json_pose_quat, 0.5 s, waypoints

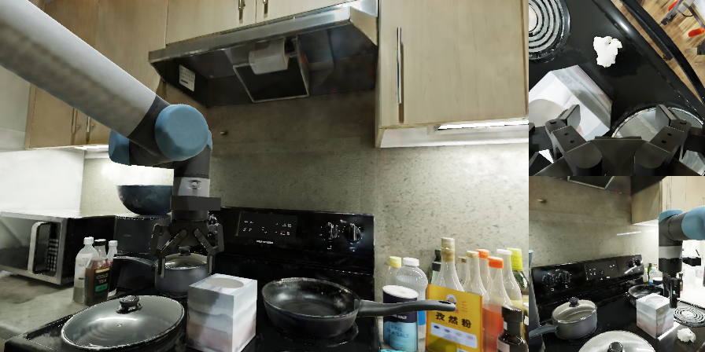R 380 -109 161, -1 0 -100, -59 81 1, 85. Camera -123 -373 320, 98 21 8, 20 -98 3
{"arm": {"position": [0.380, -0.109, 0.161], "rotation": [0.003, 0.308, -0.951, -0.002], "gripper": 0.085}}

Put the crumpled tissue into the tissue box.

{"arm": {"position": [0.333, -0.168, 0.167], "rotation": [0.003, 0.257, -0.966, -0.002]}}
